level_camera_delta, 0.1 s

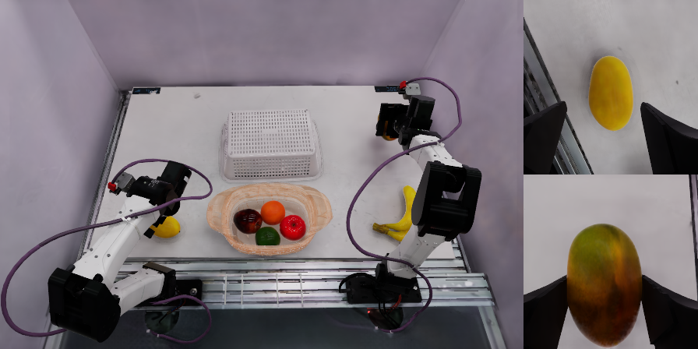R 397 833 665, 1 55 83, 100 1 -2, 68. L -327 832 357, -65 71 27, 39 1 92, 80. Camera 959, -2 86 50, 100 2 0

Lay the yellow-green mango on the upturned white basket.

R472464502505501500460 L500500500500500500501
